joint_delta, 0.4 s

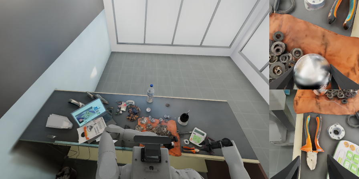R joints 46 -56 -39 103 -19 9 90, 309 -501 94, 3 71 -71, 100 -4 1, 41. L joints 58 17 -98 -109 77 42 -28, 341 -256 32, 16 -61 -78, -96 -26 1, 53. Camera -67 67 1247, 67 4 -74, 5 -100 -1

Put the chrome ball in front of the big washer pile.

R500500500500500500500501 L498499493508491493507459
